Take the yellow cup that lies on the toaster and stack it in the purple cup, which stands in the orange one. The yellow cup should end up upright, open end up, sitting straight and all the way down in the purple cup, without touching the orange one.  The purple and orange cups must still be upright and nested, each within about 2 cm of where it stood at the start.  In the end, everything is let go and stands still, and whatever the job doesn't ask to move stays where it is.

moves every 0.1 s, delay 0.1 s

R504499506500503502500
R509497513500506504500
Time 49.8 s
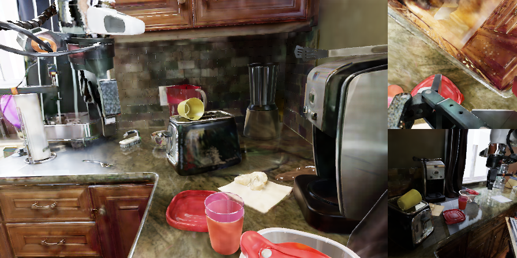C516 R453532361491599514440483579088e366457276

R518494527500513508500
R527491540501518512500
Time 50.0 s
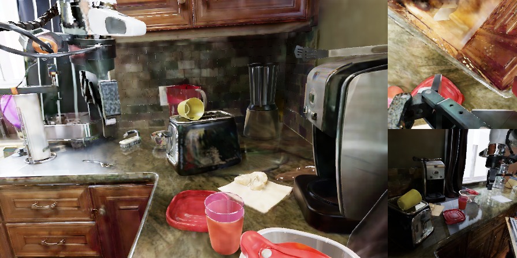C516 R453532361490599514441483579088e366457276

R537489553501523516500
R544488561500527519500
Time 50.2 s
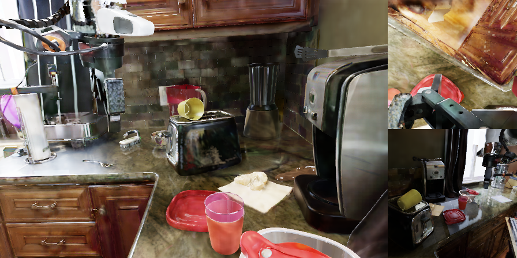C516 R456530367486598516451479584088e372453281

R549488566500530521500
R551489568499531523500
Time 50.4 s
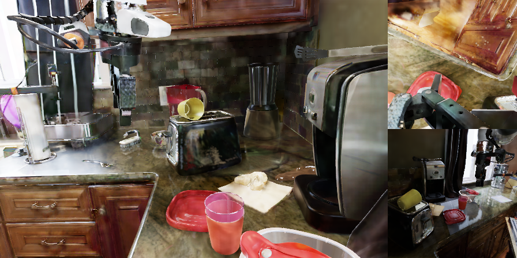C516 R459529373482597519461475589088e378450285

R550489568499532524500
R548488567499532525500
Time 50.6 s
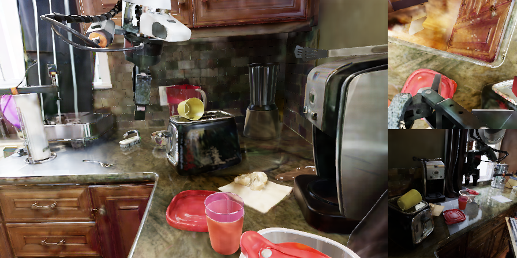C516 R467528385475594525482471594088e390447296

R546486566499532525500
R545485565499532526500
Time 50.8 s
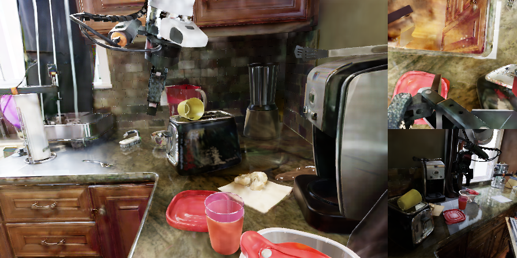C516 R474527395469590530501469595088e400446303

R544486564499532526500
R543487562500533526500
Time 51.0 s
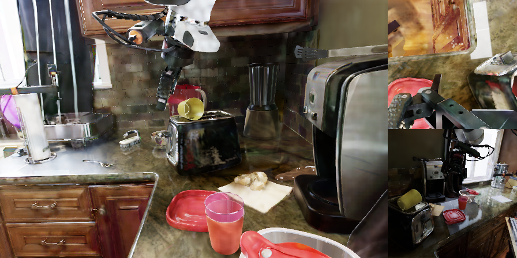C516 R480526405464586536521470593088e409447310

R541489560500533526500
R539490558500532525500
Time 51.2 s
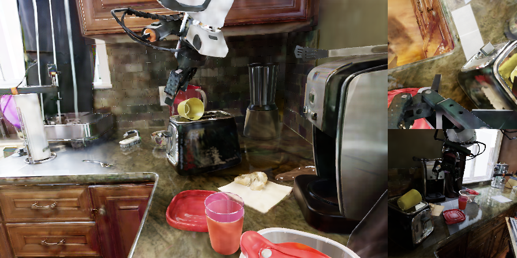C516 R486525414461581543540473588088e416449315

R535492553500530524500
R532494550500529522500
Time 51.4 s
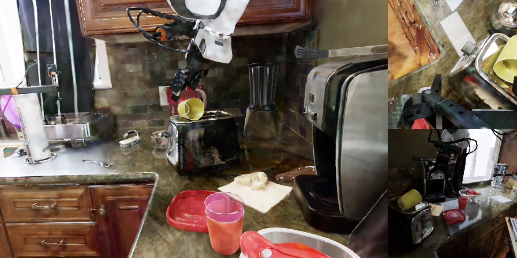C516 R490524422459576550557479580088e422452319

R529496543500526519500
R525498538500524516500
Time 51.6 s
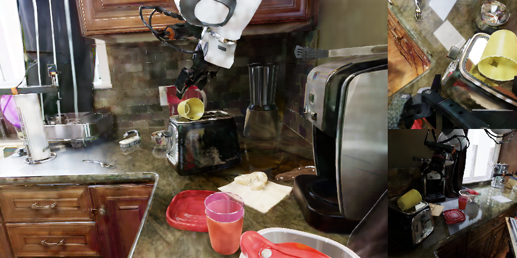C516 R493524427458573554566484573088e425454322

R519499532500520514500
R513500528500517512500
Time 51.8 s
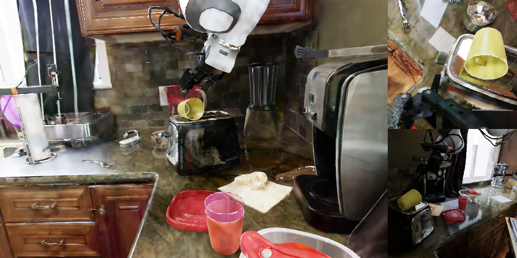C516 R498525433459569560578491563088e429456325

R509501523500514509500
R507501519500511507500
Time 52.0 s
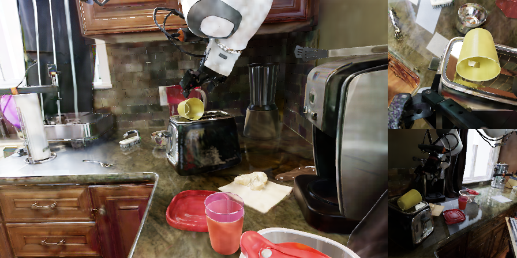C516 R499525436460567563582495558088e430457326

R504501515501508505500
R503500512501506504500
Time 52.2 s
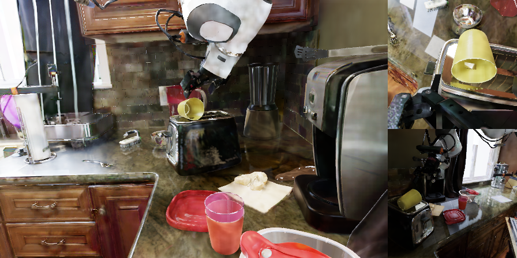C516 R500526439462566565585498553088e430457327

R502499509501505503500
R502498507500504503500
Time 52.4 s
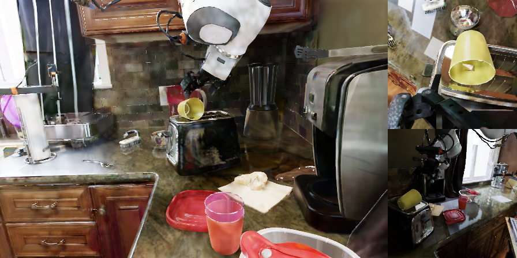C516 R500527440462565565586498552088e431457327

R501497505500503502500
R501497505500503502500
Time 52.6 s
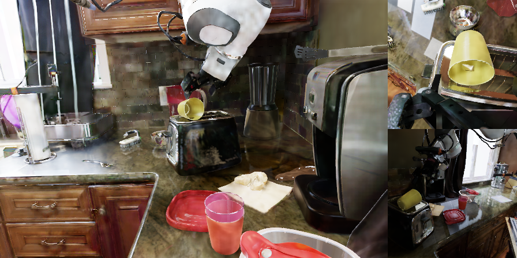C516 R500527440462565566586499551088e431458327

R501497505500503502500
R501497505500503502500
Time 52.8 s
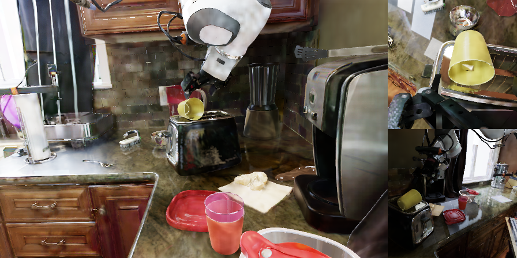C516 R501527440462565566586499550088e431458327

R501497504
R501497503
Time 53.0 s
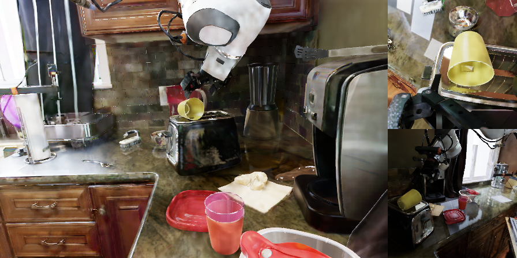C516 R501527441462565566587500549088e431458327

R501498502
R501498501
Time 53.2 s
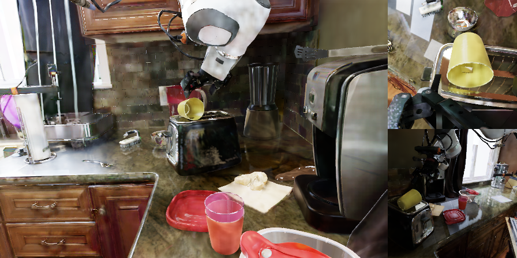C516 R501527441463565567587501548088e431458327

hold
hold
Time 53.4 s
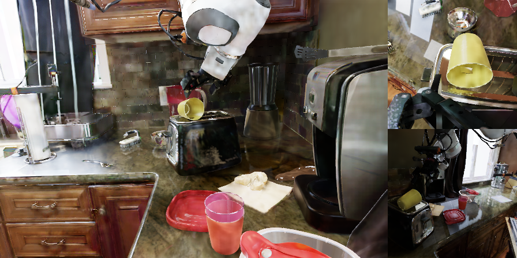C516 R501526441463564567588501548088e431458327

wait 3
R498504504
R497507507
R494512512500501500500
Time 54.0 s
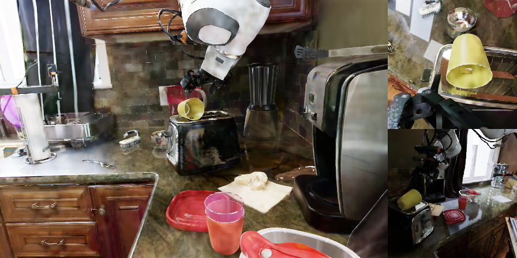C516 R501526442463564567588501548088e431458327

R492515515500502500500
R491518514
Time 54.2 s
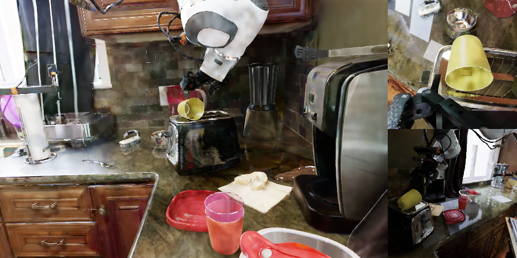C516 R500527443463564567588501548088e431458328

R491521511500502500500
R492522507
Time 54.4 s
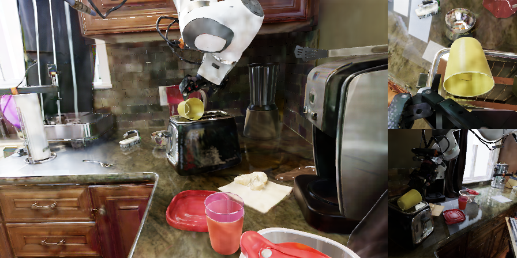C516 R499530446464564567588501547088e431459329

R494521504
R495516501
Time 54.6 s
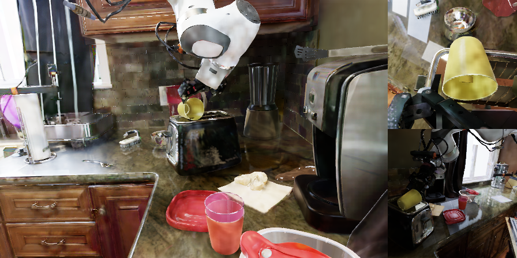C516 R498533448464564568589501546088e432459330

R496514499
R496512498
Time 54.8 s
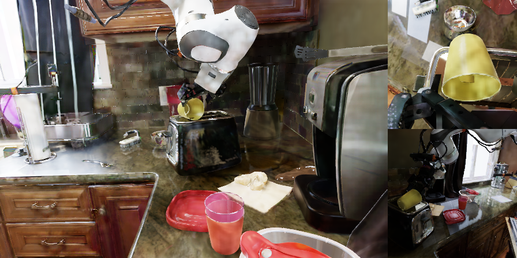C516 R498535449464564568589502546088e432460331

R496511498
R496511498
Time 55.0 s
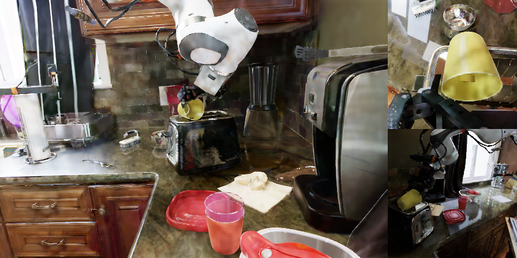C516 R497537449464564568589503545088e432460331

R496512498501499498500
R496510497501498497500
